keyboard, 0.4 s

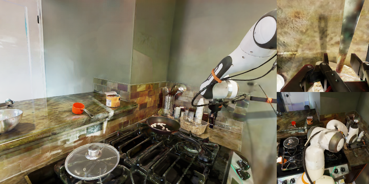R 505 345 840, 11 98 13, -61 17 -78, 45. Camera 425, 1 19 98, 100 -8 0

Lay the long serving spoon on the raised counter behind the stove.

-
